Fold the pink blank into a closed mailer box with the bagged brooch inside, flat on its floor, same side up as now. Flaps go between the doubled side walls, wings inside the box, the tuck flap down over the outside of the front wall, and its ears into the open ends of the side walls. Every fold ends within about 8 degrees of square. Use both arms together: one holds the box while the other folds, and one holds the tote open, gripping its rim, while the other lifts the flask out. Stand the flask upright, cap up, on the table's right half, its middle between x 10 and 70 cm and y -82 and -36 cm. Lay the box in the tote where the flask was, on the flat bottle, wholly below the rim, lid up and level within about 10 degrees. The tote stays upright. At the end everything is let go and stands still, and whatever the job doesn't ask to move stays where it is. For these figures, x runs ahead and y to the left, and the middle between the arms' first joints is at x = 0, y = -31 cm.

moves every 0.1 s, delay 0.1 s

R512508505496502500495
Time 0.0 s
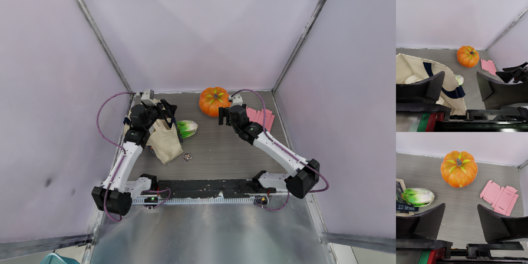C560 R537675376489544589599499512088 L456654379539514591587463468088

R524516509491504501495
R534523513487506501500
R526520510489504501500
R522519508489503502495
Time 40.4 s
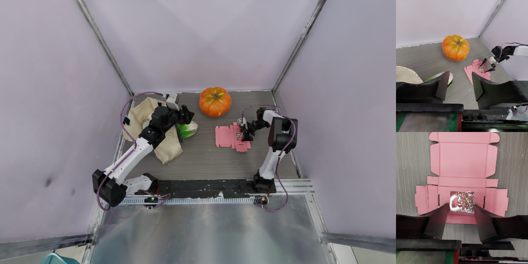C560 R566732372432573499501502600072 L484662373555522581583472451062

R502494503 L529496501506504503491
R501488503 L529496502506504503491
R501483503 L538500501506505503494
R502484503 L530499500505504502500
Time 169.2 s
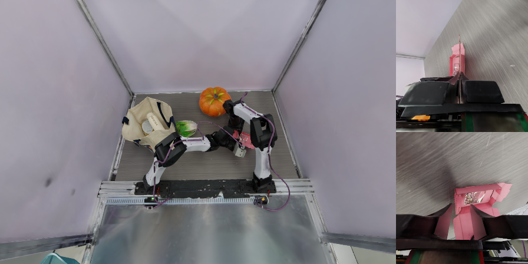C560 R557728376532595503588471463047 L560717351589546503469564429001

R502499498
hold
hold
hold
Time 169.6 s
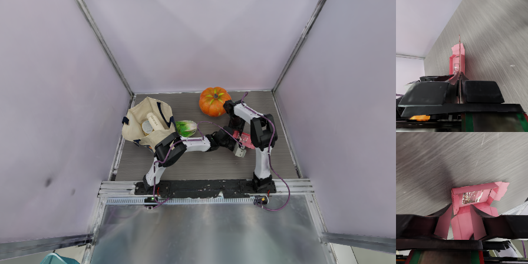C560 R558728375534594502587470462047 L560717351589546503469564429001

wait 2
R496500498501502503500 L500501500
R492501496502505504500
R490501493503504506500 L500502500
R488502493503503508500 L500502500
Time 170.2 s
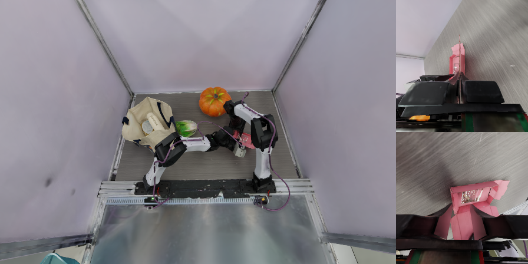C560 R559728374534594502586470460047 L560717351589546503469564429001

R487503492503501509500 L499503499
R487503493502500508500 L499503499
R488504496501500507500 L499503499
R490504499500499505500 L499504500
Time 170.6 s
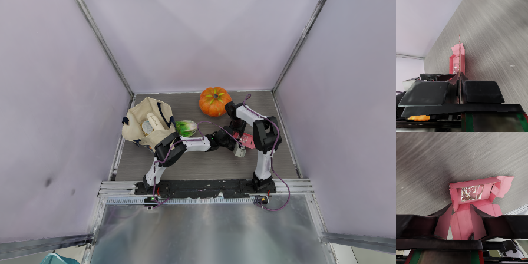C560 R558727371530595505586475456048 L560717351589546503469564429001

R493504499499499505500 L499503500
R495504498500499504500 L499503500
R496503498500499504500 L499503499
R496503498500499504500 L499503499
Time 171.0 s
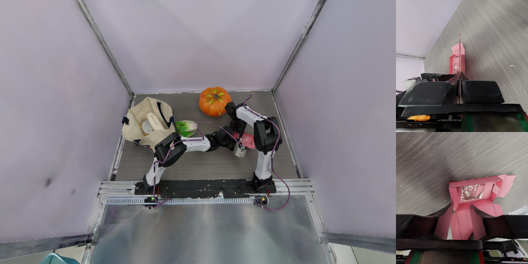C560 R558727371529596505587476456048 L560717351589546503469564429001

R497502498499499503500 L499503500
R498503498498499503500 L499503500
R498503498498499503500 L499503500
R498503498498499503500 L499503500
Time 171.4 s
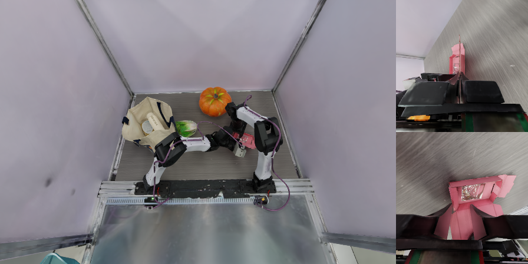C560 R558727371529596506587477456048 L560717351589546503469564429001

R498502498498498503500 L499503500
R498502498498498503500 L499503500
R498503498498498503500 L499503499
R498502498499498502500 L499503499
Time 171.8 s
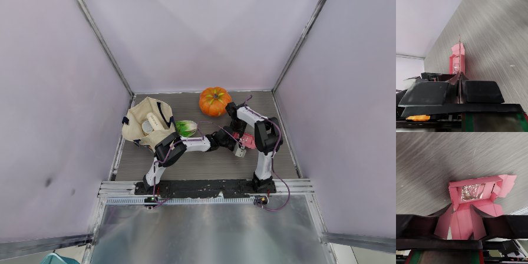C560 R558728371528596506587478455048 L560717351589546503469564429001

R498502498 L499503499
R498502498 L499503500
R499501499 L499503500
L499503500
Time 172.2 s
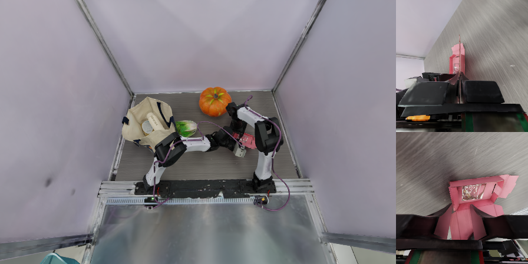C560 R558728370526596505587479456048 L560717351589546503470564429001

L499503499
L500503499
R497502500501499503490 L499503499
R496504501502497506490 L499503500
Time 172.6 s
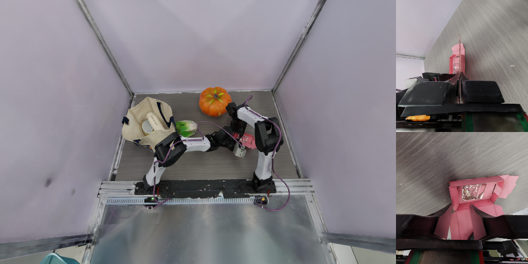C560 R557728370526596505588479457047 L560717351589546503470564429001

R495506502504497509485 L499503500
R496508502504498510492 L499503499
R497506503503499508494 L499503499
R499506502502499506500 L499503500
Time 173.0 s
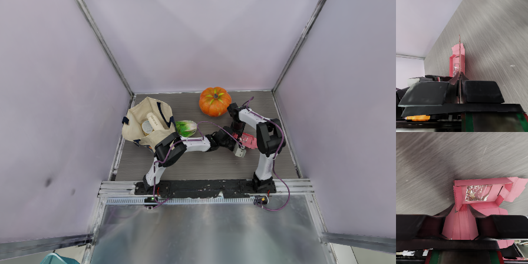C560 R556729370517598510590488458032 L560717351589546503470564429001

R499506503502500505500 L499503500
R499505503503500506495 L499503500
R499504505504500506495 L499503499
R500502505503500505500 L499503500
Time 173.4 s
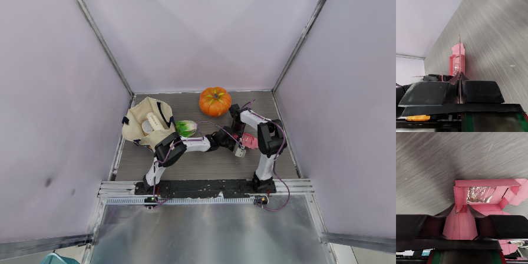C560 R555731370511599511591494459029 L560717351589546503470564430001

R501502505502500502500 L499503499
R500502505502501502492 L499503500
R499502506503501502492 L499503499
R499502506503501502490 L499502499
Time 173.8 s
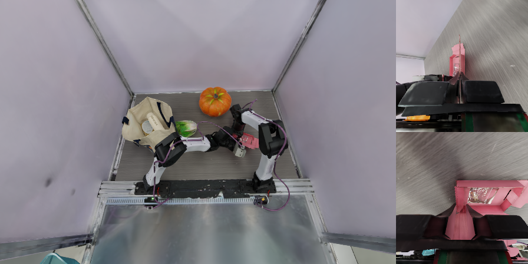C560 R554731370507599512591498459024 L560717351589546503470564430001

R500502505502501500495 L499503499
R500501505501501500492 L499503500
R500501505501501499495 L499503500
R501501505 L499503500
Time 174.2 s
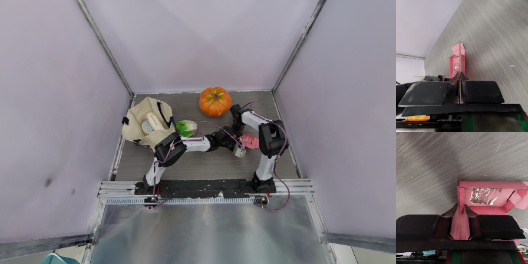C560 R553732371505599513591500459015 L560717351589546503470564430001

R502501504 L500503499
R502501504 L499502499
R502501504 L499503499
R502501504 L499503500
R502501504 L499503500
R502501504 L499502500
R502501504 L499502500
R502501504 L499503500
R502501504 L499502500
R502501504 L500502499
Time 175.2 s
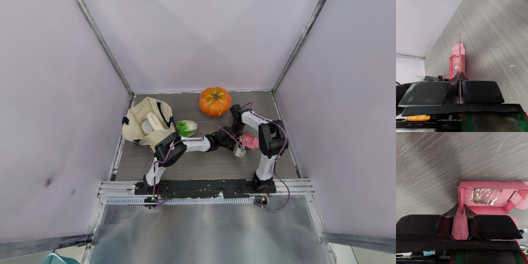C560 R553732371505599513591501459013 L560717351589546503470564430001

R502500503 L500502499
R501500502 L500502500
L499502500
hold
L500502500
L499502500
L499502500
L499502500
R500499502501500500495 L500502500
R499499502501500500495 L500502500
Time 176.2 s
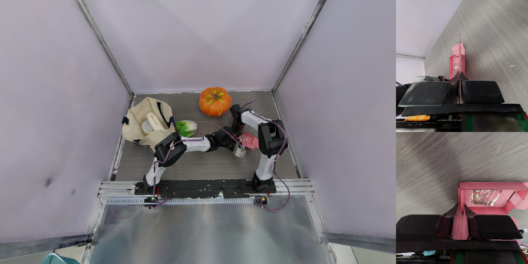C560 R553732371506599513591500459013 L560717351589546503470564430001

R498499502501500500494 L499502500
R498500501
R498500501
hold
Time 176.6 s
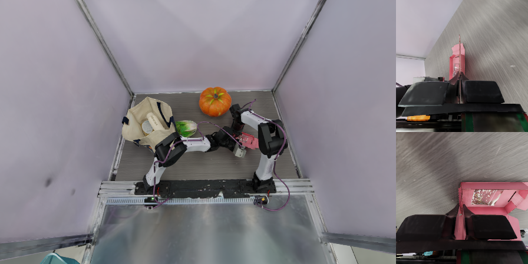C560 R553732372507599514591500458008 L560717350589545503470565430001

hold
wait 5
R500499500499500500505
R500499500499500500505
R500499500500500500514
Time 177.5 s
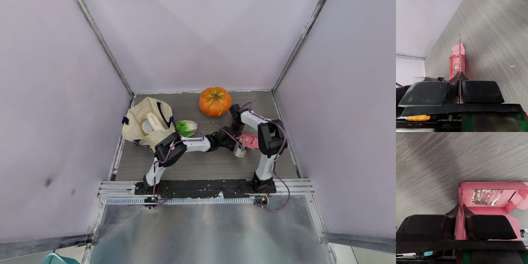C560 R553732372508599514591499458010 L560717350589545503470565430001

R498499498499500502510
R496499497499499503507
R495499497499499504500
R495493497499499503500
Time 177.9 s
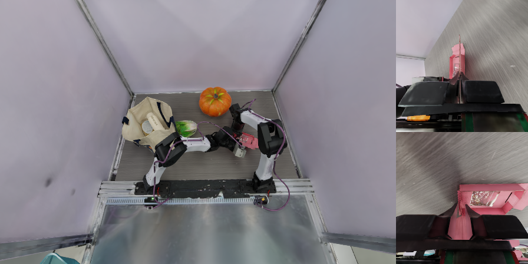C560 R554732373510598515591497458021 L560717350589545503470565430001

R495486497499499503500
R496480497499499503500
R496475499500499503500
R496479499501499503500
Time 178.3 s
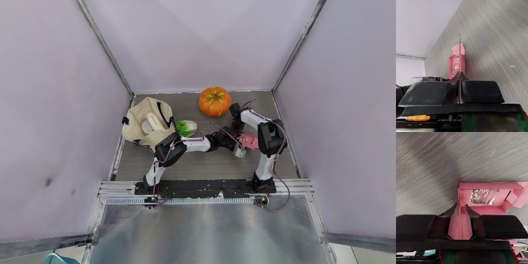C560 R554730372510599513591497458021 L560717350589545503470565430001

R496483498501499503500
R499487500504500510500
R501488503508500518500
R501489504508500517500
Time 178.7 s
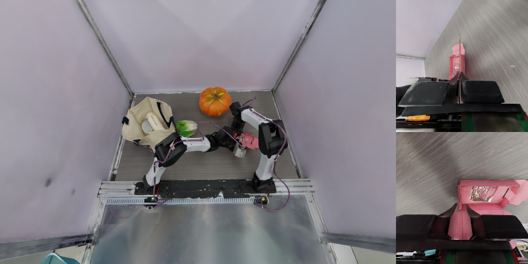C560 R554728372507599513591499458021 L560717350589545503470565430001

R502492504509499518500
R497495506509497519500
R496498504509496519500
R497496505510497520495
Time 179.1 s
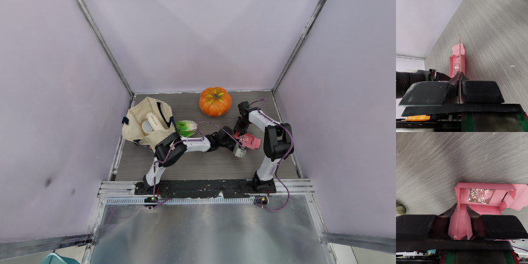C560 R557726373494598519589514456021 L560717350589545503470565430001

R498493508512497522495
R496492508512497521500
R494492507510497516500
R491492505507496511500
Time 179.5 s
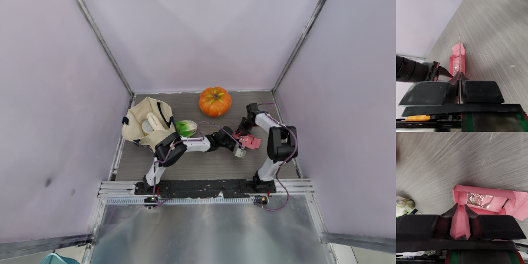C560 R560726374479595525584530456017 L560717350589545503470565430001

R489493503506496507500
R491494501505496505500
R492494500504497505500
R493495499504497504500
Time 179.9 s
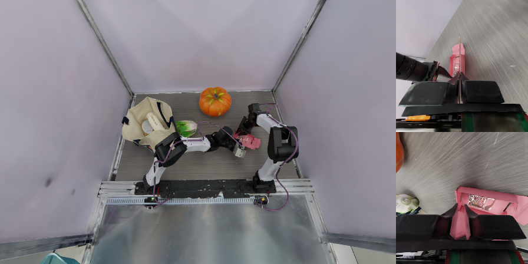C560 R559726375475593527584535458017 L560717350589545503470565430001

R494495499503498504500
R496497500502499502500
R498499501
hold
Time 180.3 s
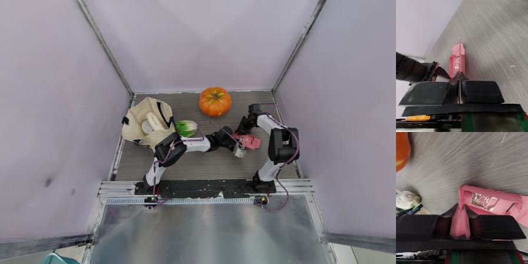C560 R558724375471591530583539461017 L560717350589545503470565430001

hold
R501501499
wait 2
R501502499497500492494
R501503498494500485494
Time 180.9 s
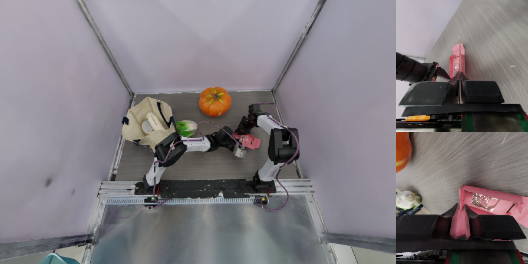C560 R558724376471591530583540461016 L560717350589545503470565430001

R502504499492500478492
R503504501491500473500
R507506502489502471490
R512509498488504469494
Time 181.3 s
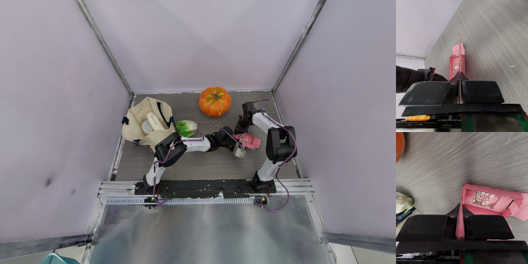C560 R555724375484595526590525464003 L560717350589545503470565430001

R513511497490505476500
R513513496493505483500
R513510497496505489500
R510506500498504492500
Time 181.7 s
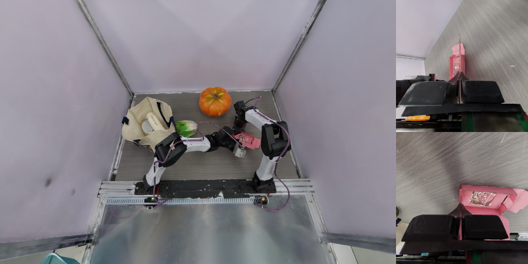C560 R556727375501598519593506463000 L560717350589545503470565430001

R506505501498504494500
R502504502498503494500
R500504502497503495500
R499504503497503495500
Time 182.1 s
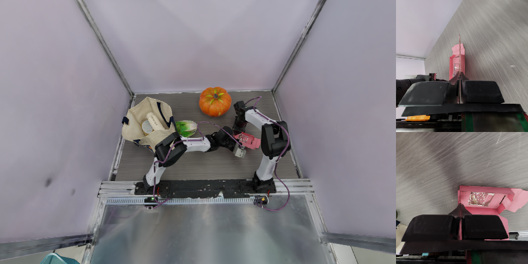C560 R556727375504598519592504461000 L560717350589545503470565430001

R497504504497503495500
R497504504498503495500
R497505504498502495500
R497506504498502496500
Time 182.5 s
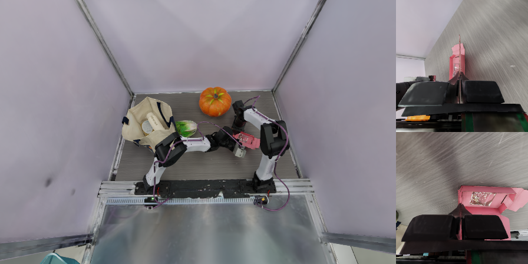C560 R555727376504598518592503461000 L560717350589545503470565430001

R497507504498502496500
R497508504498503496500
R498508503498503496500
R500508503498503496500
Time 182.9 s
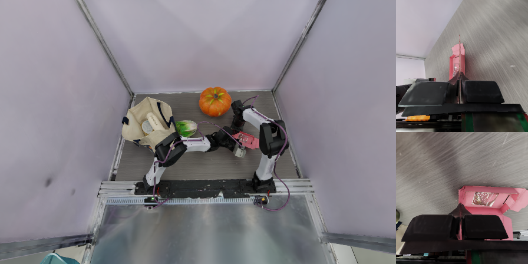C560 R553727376504598519592503461000 L560717350589545503470565430001

R501508502498502496500
R502508501497502496500
R503507501497502495500
R503507501497502495500
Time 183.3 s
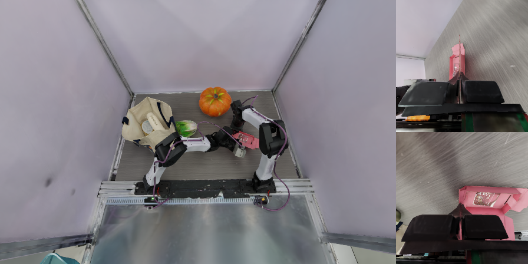C560 R553727377504598519592504461000 L560717350589545503470565430001

R504507501498502496500
R506505499498502496500
R507503499499502496500
R507503499499501496500
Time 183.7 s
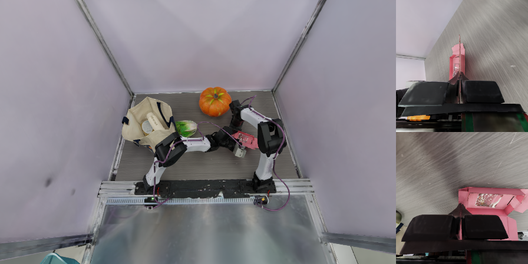C560 R551728377505598518592503460000 L560717350589545503470565430001

R507503499499501496500
R507502500500501497500
R507502500500501497500
R507502500500500497500
R506500500500500497500
R505498500500500497500
R504496500500500497500
R504494500500500497500
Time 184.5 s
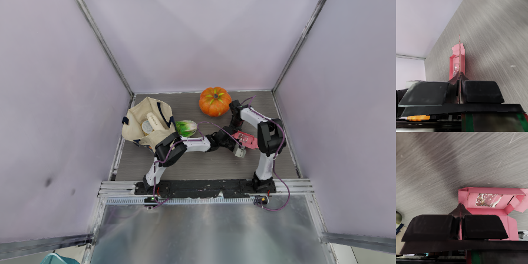C560 R552728377505598517592502460000 L560717350589545503470565430001

R504488501500500498515
R501483501500500499515
R498477501500500501529
R496473502501500502517
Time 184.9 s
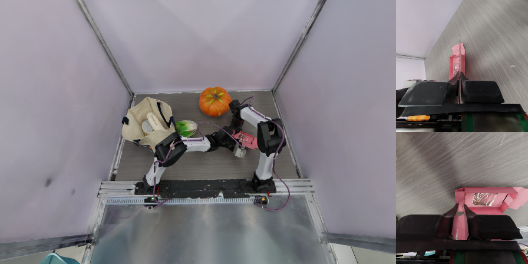C560 R554727377510598516591497459016 L560717350589545503470565430001

R495478501501499503511
R495483499501499503500
R495487499501499504500
R494488500502499504500
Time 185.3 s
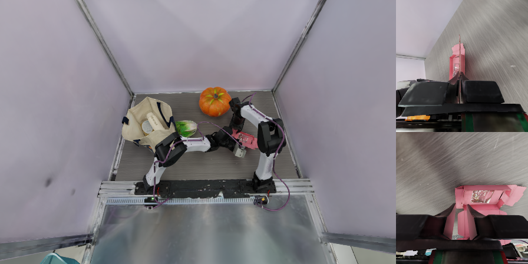C560 R554724377511598515591496459029 L560717350589545503470565430001

R494488502502499504500
R493488502503499504500
R493488502503499504500
R494489502503499504500
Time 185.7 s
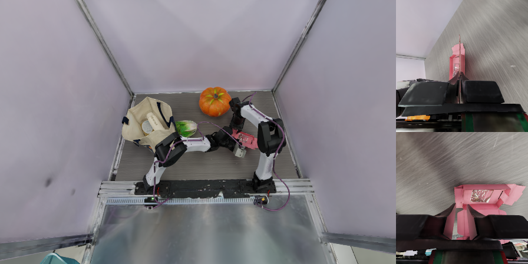C560 R554724377512598515591495459029 L560717350589545503470565430001

R494490502502499504500
R495492502502500503500
R496496501
R498500499
